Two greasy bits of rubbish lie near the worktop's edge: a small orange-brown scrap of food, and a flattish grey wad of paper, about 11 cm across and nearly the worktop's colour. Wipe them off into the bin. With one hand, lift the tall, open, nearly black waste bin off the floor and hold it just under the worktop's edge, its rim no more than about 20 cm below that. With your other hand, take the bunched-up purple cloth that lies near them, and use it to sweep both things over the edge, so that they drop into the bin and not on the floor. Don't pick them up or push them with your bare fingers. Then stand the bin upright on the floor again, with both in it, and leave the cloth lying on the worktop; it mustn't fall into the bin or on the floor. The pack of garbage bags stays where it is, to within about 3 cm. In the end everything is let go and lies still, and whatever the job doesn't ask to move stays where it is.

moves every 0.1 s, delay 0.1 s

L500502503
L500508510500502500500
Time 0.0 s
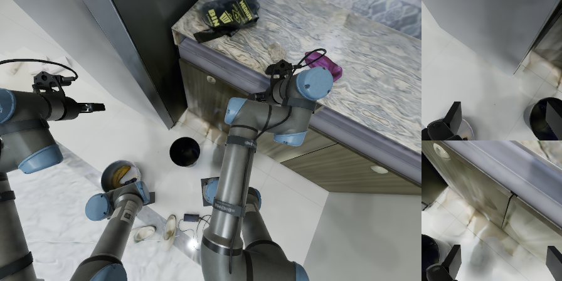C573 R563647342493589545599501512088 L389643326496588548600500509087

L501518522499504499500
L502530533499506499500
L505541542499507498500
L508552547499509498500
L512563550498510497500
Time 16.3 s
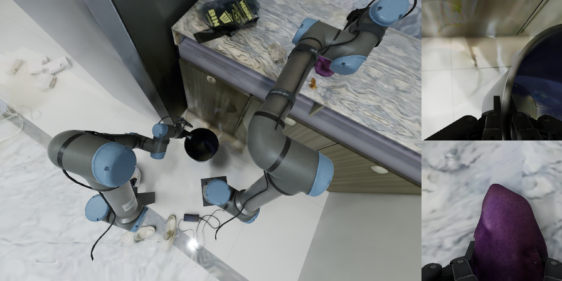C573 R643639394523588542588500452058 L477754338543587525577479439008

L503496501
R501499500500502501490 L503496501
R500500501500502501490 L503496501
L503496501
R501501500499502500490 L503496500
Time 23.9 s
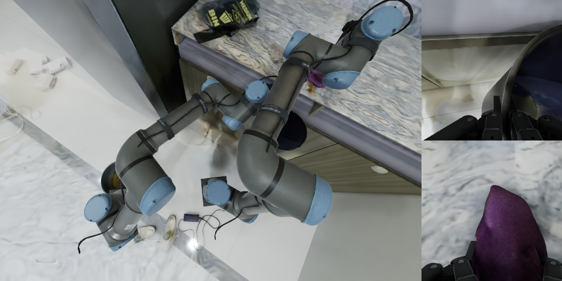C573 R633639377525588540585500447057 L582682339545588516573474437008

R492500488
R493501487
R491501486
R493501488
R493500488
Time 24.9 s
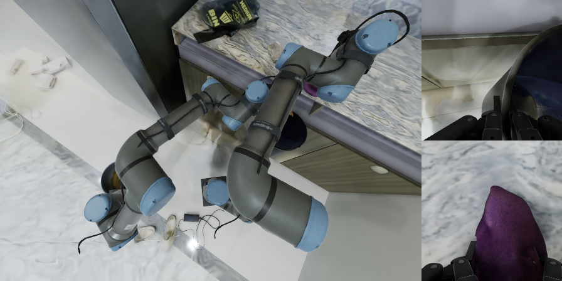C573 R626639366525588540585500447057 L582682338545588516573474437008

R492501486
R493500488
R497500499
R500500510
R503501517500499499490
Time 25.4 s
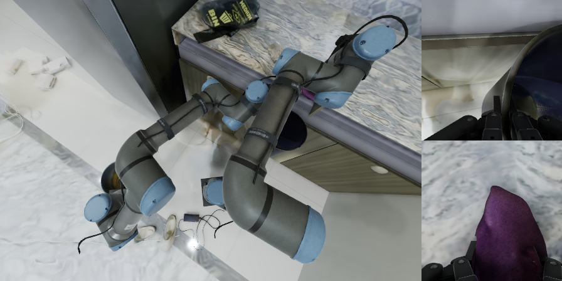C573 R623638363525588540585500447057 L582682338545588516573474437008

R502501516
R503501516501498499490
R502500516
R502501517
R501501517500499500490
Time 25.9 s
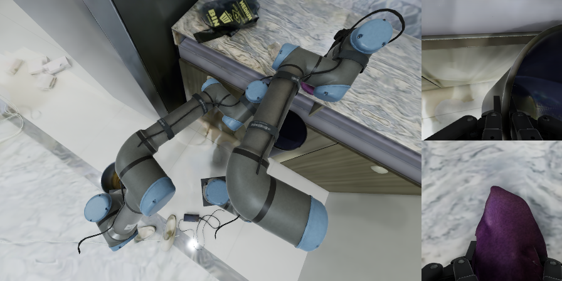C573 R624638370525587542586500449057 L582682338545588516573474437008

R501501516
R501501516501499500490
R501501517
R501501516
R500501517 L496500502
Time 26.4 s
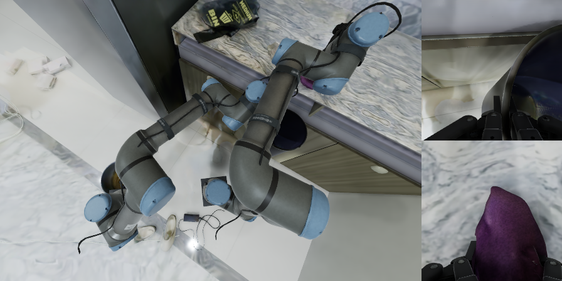C573 R624638377525587543586500450056 L582682338545588516573474437008

R500501516500499499490 L492500505
R500502517 L488499508
R500501516 L489499508
R500501517 L489499507
R500501517501500500490 L490500507
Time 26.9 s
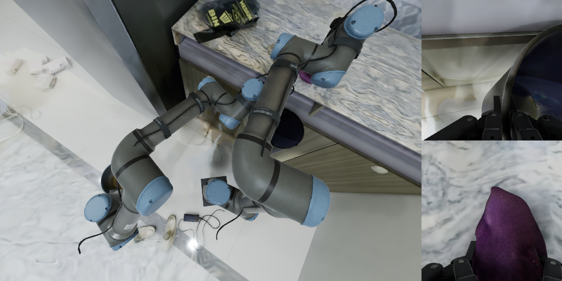C573 R624638384525587543587500450056 L578681341545588516573474437008

R500502517 L489499508
R500501516 L490500508
R500501516 L489499508
R500501516500501500490 L489500508
R500502517 L488499508
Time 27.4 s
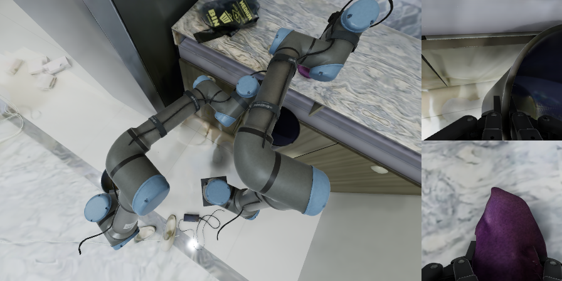C573 R624638391525586544587500450056 L573681344545588516573474437008

R500502516 L490500507
R500502516501500499490 L489499507
R499501516 L489499507
R499501518 L488499508
R500502516 L490500508
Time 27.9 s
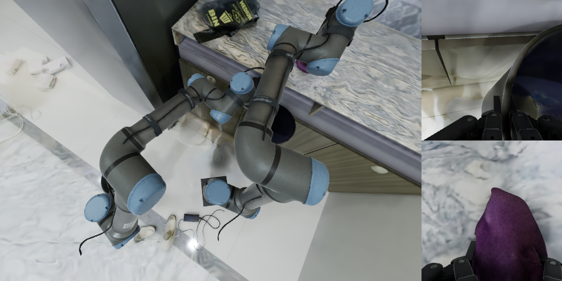C573 R623638399526585545587500450056 L568681347545588516573474437008

R500502516 L490500508
R499502516500501500490 L489500507
R499502517 L488499508
R499502516 L489499507
R500502516501500500490 L490499508
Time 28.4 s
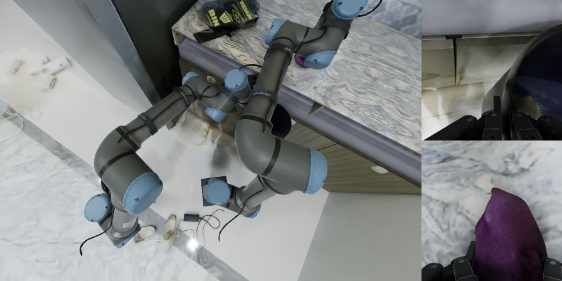C573 R623638406527585545586500449056 L563681350545588516573474437008

R499502516 L489500507
R499502517 L489500508
R498501516 L489500507
R498502516500500499490 L490499508
R498502516 L489499508
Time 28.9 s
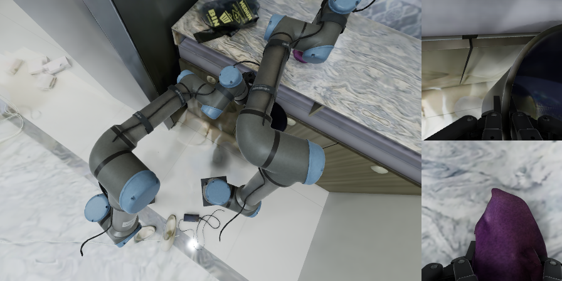C573 R622638412527584546586500449056 L558681353545588516573474437008

R498502518 L489499508
R498502516 L489500507
R497503516501500500490 L489500507
R497502515 L489500507
R497502517 L489500508
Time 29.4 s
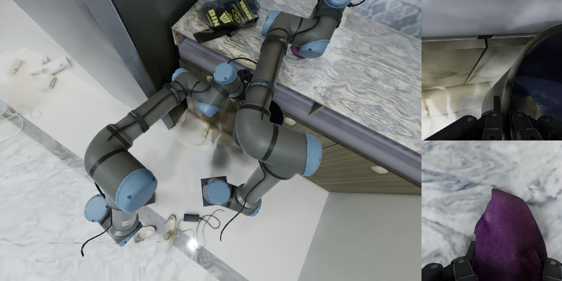C573 R621638420528583548586500449056 L554681356545588516573474437008

R497502516 L490499508
R496503516 L489500508
R495503515 L489500507
R494503516500500499490 L488500507
R495503515 L490499507
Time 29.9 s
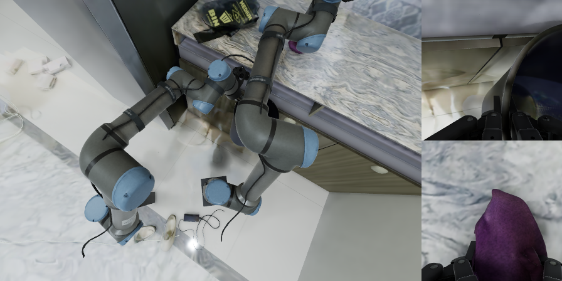C573 R619638426528583548586500449056 L549680360545588516573474437008

R494502515 L489500507
R494502515 L489500508
R492502515 L488500508
R493503514 L489499507
R496503509 L493500504
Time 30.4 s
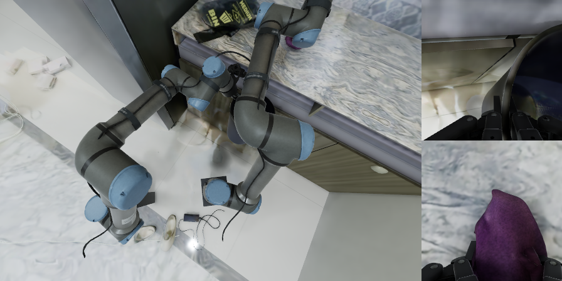C573 R616638433529583548586500449056 L544680363545588516573474437008

R496503508 L494500504
R495503508500501500490 L494501504
R494503510 L492501506
R495503509 L493500505
R495502508 L493500505
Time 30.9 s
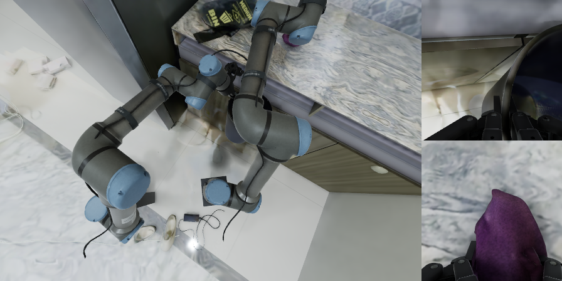C573 R613638437529583548586500449056 L541680365545588516573474437008

R495503507 L494500503
R497503506 L495501503
R497503505499501500490 L496500503
R497502505 L496500503
R496502505 L496500503
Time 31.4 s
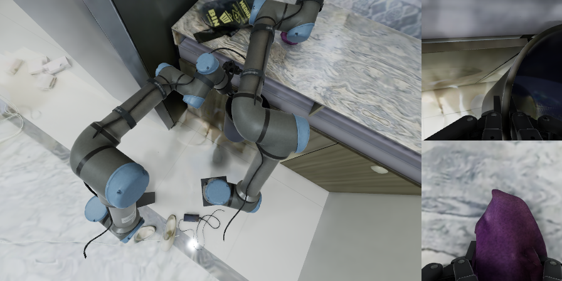C573 R612638439529583548585500448056 L539680366545588516573474437008

R497503505 L496500502
R497503504 L496501502
R498503504 L497501502
R498503504 L497500502
R498503504500501500490 L498500502
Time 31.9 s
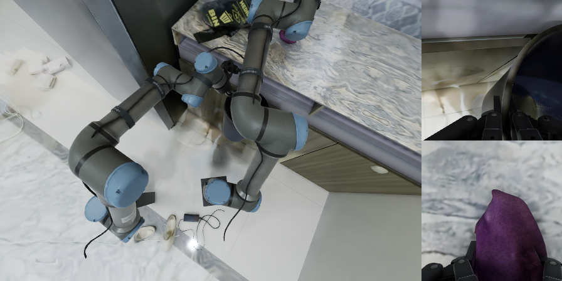C573 R610638440529583548585500448056 L537680367545588516573474437008

R498503503 L497500502
R499503503 L498501502
R499503503 L497501502
R499503503 L498501501
R498502503 L498501501
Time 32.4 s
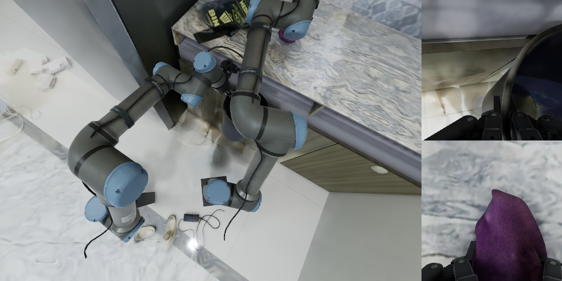C573 R610638441530583548585500447056 L536680367545588516573474437008

R498503503 L498500501
R498503503 L497500502
R499503503 L497500502
R499503503 L498501501
R499503503 L498501501
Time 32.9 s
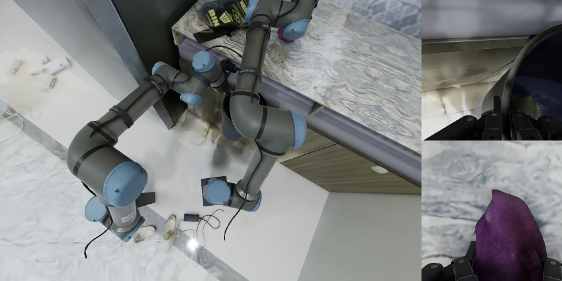C573 R609638442530583548585500447056 L535680368545588516573474437008

R499503502
R499503501
R500503501
R500503501
hold
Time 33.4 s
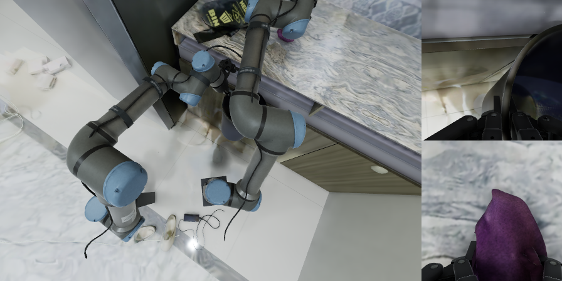C573 R608638443530583548585500447056 L535680368545588516573474437008

hold
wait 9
R499500494500501501490 L502500499
R497500488 L503500498
R496499483499501501490 L504500498
R497498485 L504500498
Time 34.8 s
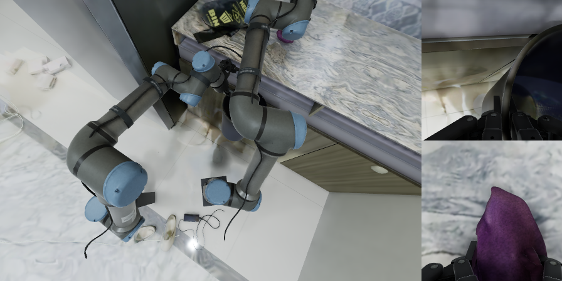C573 R608639440530583547584500446056 L536680368545588516573474437008

R496498486 L504500499
R494498485 L504500498
R493498484499500500490 L504500499
R494498486 L503501498
R494498487 L504501499
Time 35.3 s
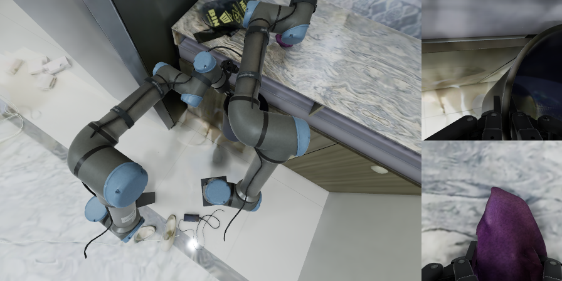C573 R605639433529584545584500446056 L537680367546588516573474437008

R492498486 L504501498
R491498485500500501490 L504501498
R492498487 L503501498
R492498487 L502501499
R491498486499499500490 L502501500
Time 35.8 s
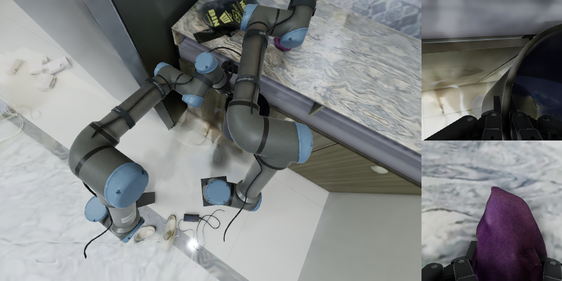C573 R602639428529585545584500446056 L538680366545588516573474437008

R491498485
R492498487
R492498487500500501490
R492498487
R491498485
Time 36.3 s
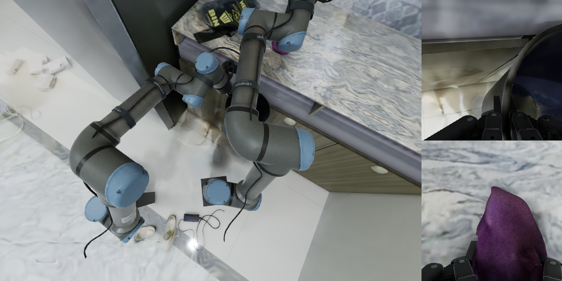C573 R599639422528585544584500447056 L539680366545588516573474437008

R492498487499500500490
R492498487
R492498487
R491498484500500501490
R492498487
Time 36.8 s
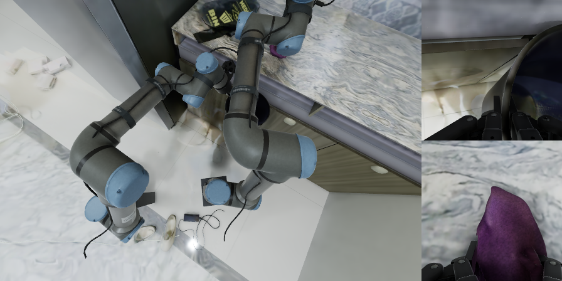C573 R595639416528586543584499446056 L539680366545588516573474437008

R492498487
R491499487499500500490
R491498485
R492498487
R493498487500500501490
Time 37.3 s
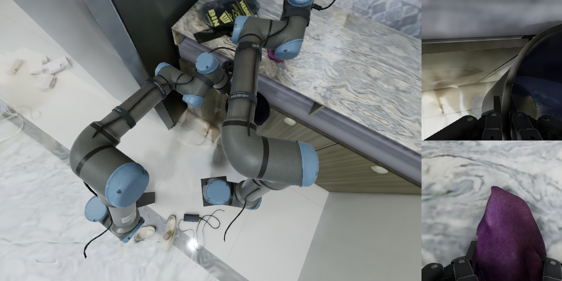C573 R591639410527587542584499446056 L539680366545588516573474437008

R492499487
R491499485
R491498486499500500490
R493498488
R494498490
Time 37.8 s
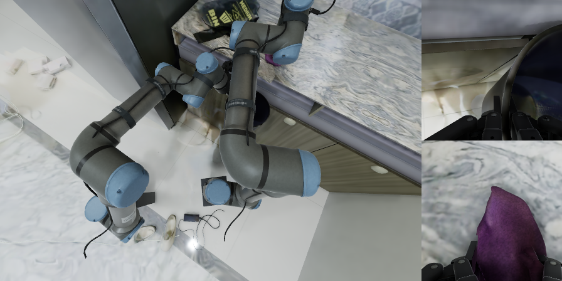C573 R588639405526588540584499446056 L539680366545588516573474437008

R495499490
R495498491500500501490
R495498492
R495498493
R496499494
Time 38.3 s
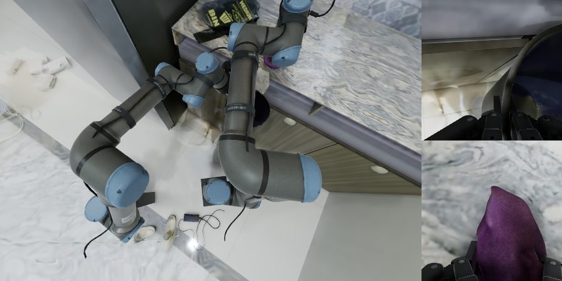C573 R586639401526588540584500446056 L539680366545588516573474437008

R497499494
R497498494
R497498494
R497498495
R497499495
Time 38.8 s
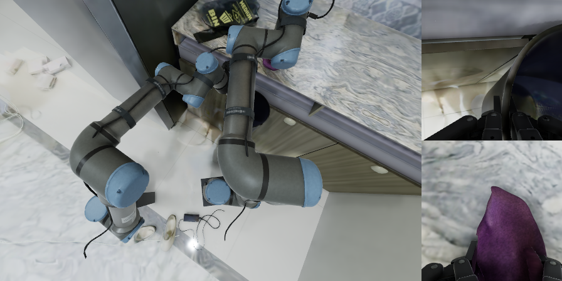C573 R585639399526588540584500446056 L539680366545588516573474437008

R498499496
R498499496
R498498497
R498498496
R498498497
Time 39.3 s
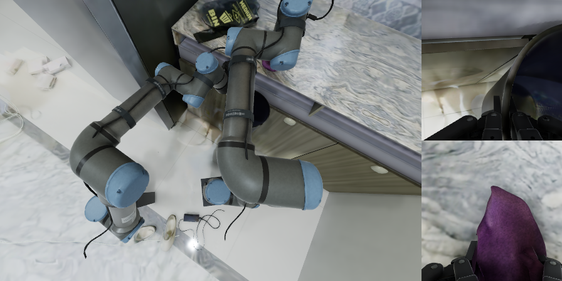C573 R584639398526588540584500446056 L539680366545588516573474437008

R498499496500500500490
R498499497
R498499496
R498498497
R498498496
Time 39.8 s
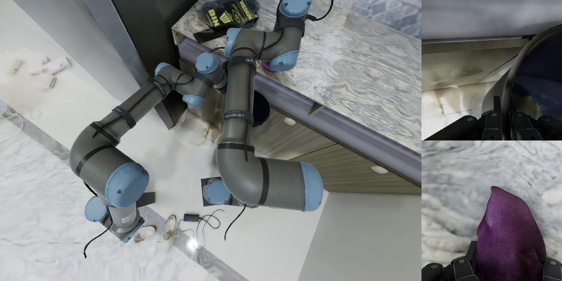C573 R583639397526588540584500446056 L539680366545588516573474437008

R499498496
R499499496500500501490
R499499497
R499499498
R499498499
